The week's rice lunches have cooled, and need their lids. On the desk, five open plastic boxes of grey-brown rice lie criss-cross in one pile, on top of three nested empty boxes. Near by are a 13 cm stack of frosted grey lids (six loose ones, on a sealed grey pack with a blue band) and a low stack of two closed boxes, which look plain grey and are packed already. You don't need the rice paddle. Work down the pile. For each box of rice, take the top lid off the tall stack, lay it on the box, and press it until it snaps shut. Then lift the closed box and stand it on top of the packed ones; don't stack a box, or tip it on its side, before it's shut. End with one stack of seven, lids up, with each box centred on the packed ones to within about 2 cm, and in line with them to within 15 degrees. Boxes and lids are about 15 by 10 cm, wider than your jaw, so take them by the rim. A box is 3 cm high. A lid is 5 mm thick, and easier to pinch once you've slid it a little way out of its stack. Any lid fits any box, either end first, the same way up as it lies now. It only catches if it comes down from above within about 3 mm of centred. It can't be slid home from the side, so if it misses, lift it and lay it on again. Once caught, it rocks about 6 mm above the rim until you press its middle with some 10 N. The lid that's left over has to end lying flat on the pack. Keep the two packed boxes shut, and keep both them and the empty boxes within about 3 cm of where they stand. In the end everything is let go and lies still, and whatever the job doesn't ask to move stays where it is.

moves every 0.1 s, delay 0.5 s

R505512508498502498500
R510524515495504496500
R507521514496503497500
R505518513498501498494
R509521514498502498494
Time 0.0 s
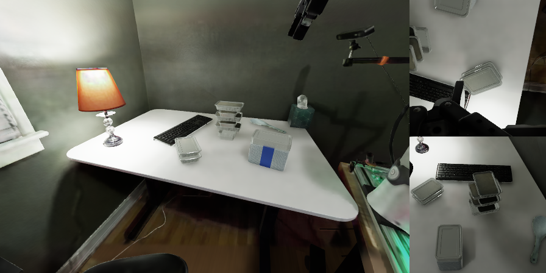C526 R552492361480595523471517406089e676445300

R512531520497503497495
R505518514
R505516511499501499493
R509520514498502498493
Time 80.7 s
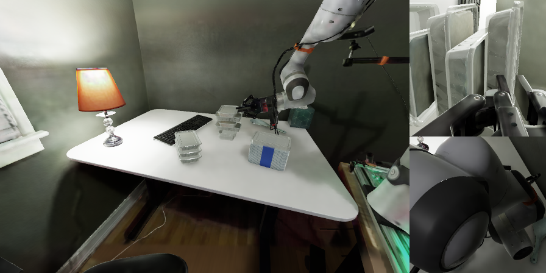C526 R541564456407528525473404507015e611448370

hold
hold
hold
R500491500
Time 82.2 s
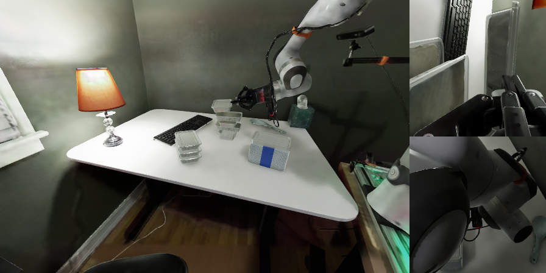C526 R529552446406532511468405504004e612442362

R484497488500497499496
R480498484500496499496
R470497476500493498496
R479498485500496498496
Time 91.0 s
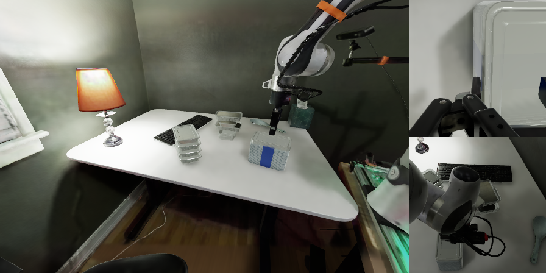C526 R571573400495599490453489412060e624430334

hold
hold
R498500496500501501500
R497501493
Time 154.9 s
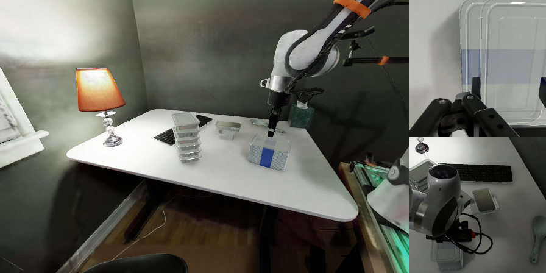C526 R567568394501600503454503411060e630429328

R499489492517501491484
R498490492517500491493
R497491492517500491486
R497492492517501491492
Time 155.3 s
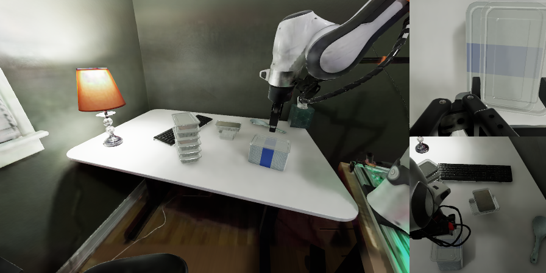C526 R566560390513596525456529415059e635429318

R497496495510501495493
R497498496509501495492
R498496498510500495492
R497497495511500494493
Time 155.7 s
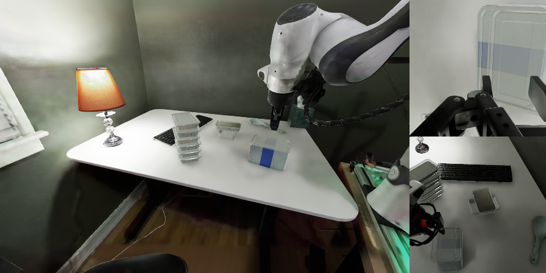C526 R565556386525585547461553425041e634429313

R497498495510500495500
R498497497511501494500
R496498496511500494500
R496498496513500493488
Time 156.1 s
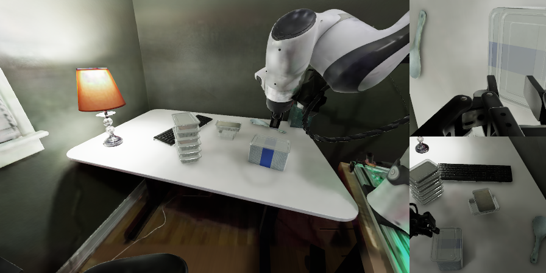C526 R565554384532574559466567434026e630429312

R497497499515500493488
R497499498510500495490
R497500500503501499500
R499497503
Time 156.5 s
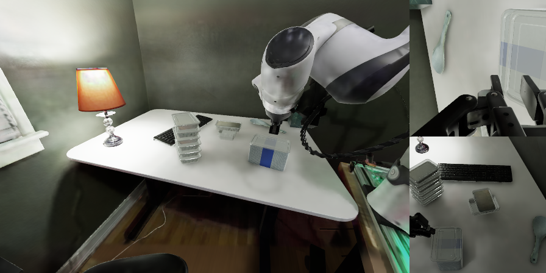C526 R564554381537562569472578445026e623429315

hold
hold
hold
hold
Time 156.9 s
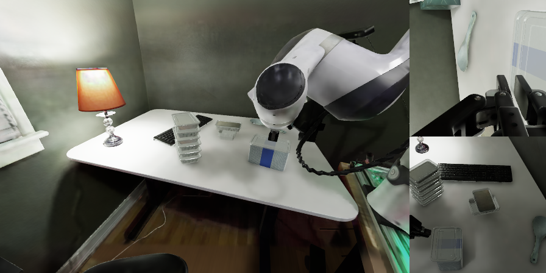C526 R563553380542550576477587456014e615430320

R495509493507499496500
R489518485514499493500
R485530483517500491500
R486533490515502492500
R491521498510501495500
R492522496511500495500
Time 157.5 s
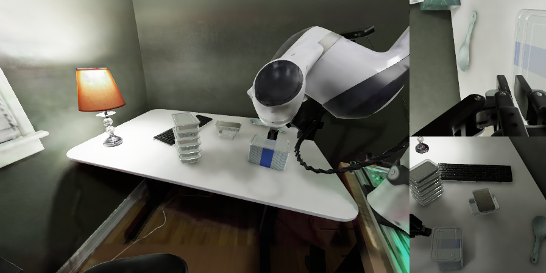C526 R563553380542548577478588458014e609433324

R493522497512500495500
R494525498511500494500
R498521505509500495500
R500509510508500496500
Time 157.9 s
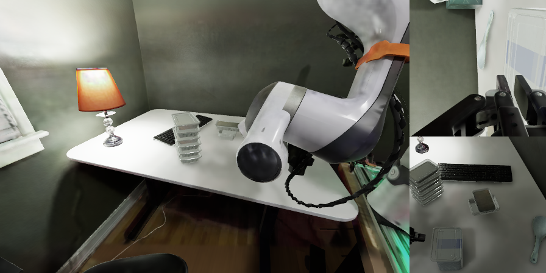C526 R559566374546526585489597477014e585446336

R502511509508500496500
R501512506507500497500
R500505506504500498500
R501500507
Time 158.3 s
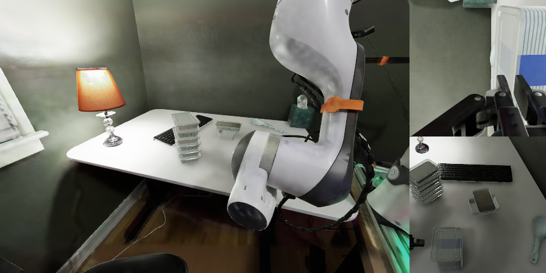C526 R558574373547510588496600491014e569461340

R503499508
R504500508
R504500508
R503500507
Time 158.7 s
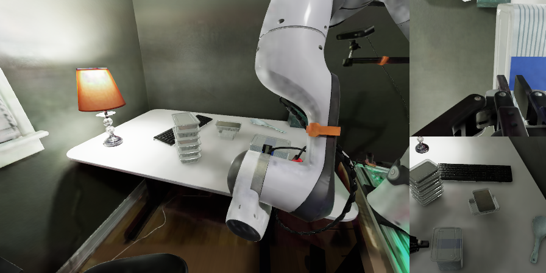C526 R559577376547500588501600500014e564468340

R502501505
R500501503
hold
hold
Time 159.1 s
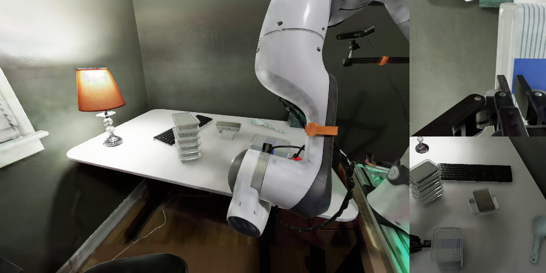C526 R560577379548500588501600500014e564468341

hold
R499500501500500500486
R500500500500500500486
R500500500500500500488
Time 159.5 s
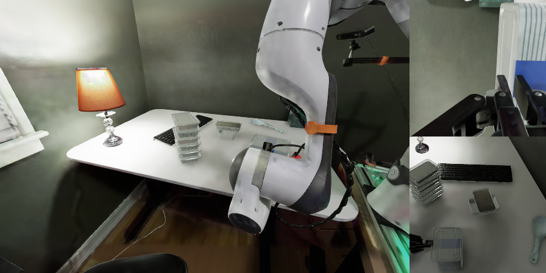C526 R561577380547500588501600500014e565467342

hold
R500492502499500501500
R499485503498499502500
R495480515495497503499
R491480524493496503499
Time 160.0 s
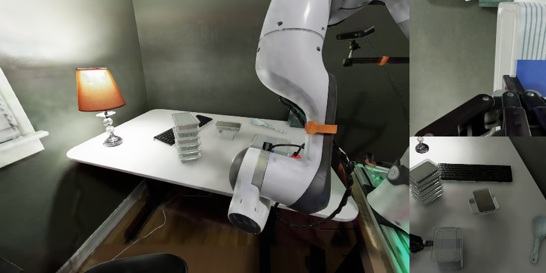C526 R560577380547500588501600500001e565467342

R489484533492496503499
R489487533493497503499
R488490530494497503499
R488491530495497502499
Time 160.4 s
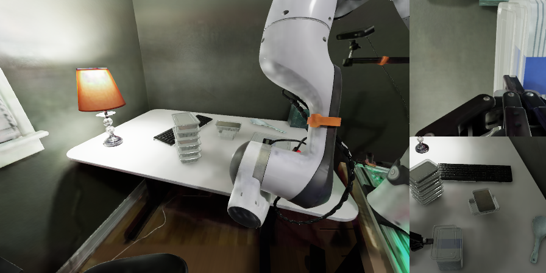C526 R559572382546503589499600497001e569461342

R487491532495497502499
R488492533495497502499
R492495521496498502499
R491495520496498502499
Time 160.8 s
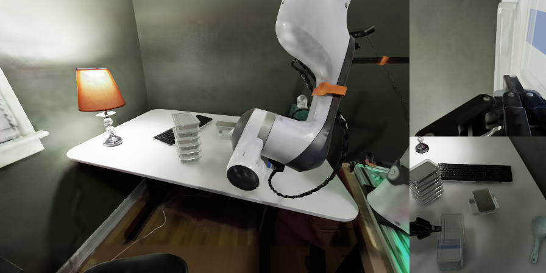C526 R554566396541514590494599487002e580451344

R489495524496497501499
R487493535495497502499
R492496525496499502499
R491497520496498501499
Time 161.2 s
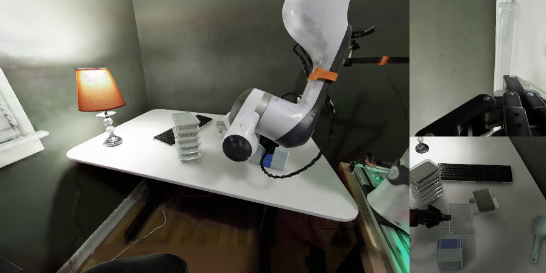C526 R549563408538522590492598480002e586446346

R488496523496497501499
R486494535495497502499
R492497525496499502499
R490499520496498501499
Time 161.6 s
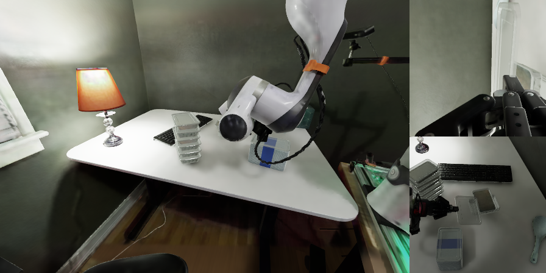C526 R545561419534528590490596473002e591444347

R487498522496497501499
R487497532495497502499
R492500525495498502499
R492503515496498501499
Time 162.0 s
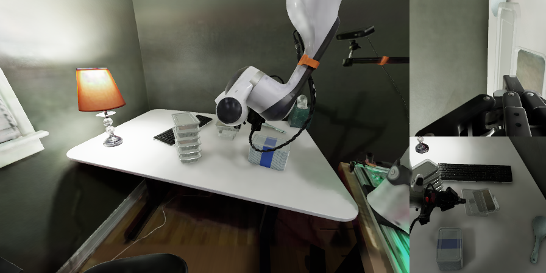C526 R541559430531534589489594467002e594443350

R492503513496498501499
R493503515496498501499
R495503513496498501499
R495502508497499501499
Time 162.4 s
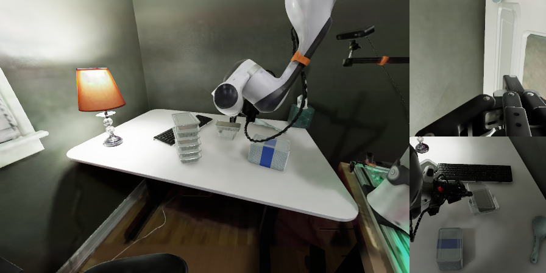C526 R537558440526541587489591461002e595444352

R496503506
R497503507498500501499
R497503507497499501499
R496501507497499501499
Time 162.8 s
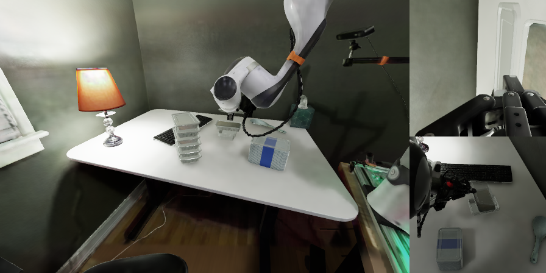C526 R534559445523546586489589456002e596444355

R498501506
R498501502
R499502499
hold
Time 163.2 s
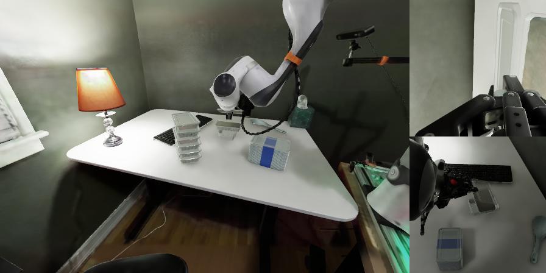C526 R532560448522549585489587453002e596445356

hold
hold
hold
hold
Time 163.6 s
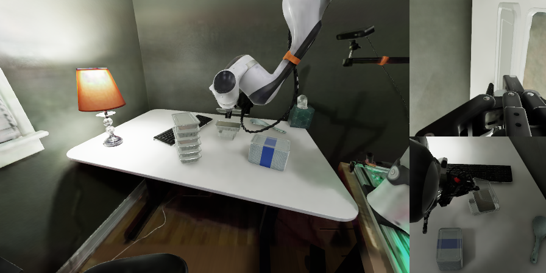C526 R532560449521550584488587451002e596445357

R497511500507500498499
R495521499514500496499
R493530498518500496499
R494527499517501496499
R496521503516501496499
R496522502516500496499
